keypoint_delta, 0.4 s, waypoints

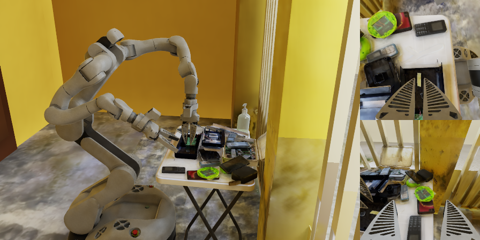R -18 681 1517, 83 55 -2, -3 1 -100, 119. L 47 756 1719, -4 98 -21, -98 0 22, 18. Camera 843, 0 34 94, 100 0 0

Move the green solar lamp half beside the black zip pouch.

R560501486469528513490526513 L502462543496501503505501502
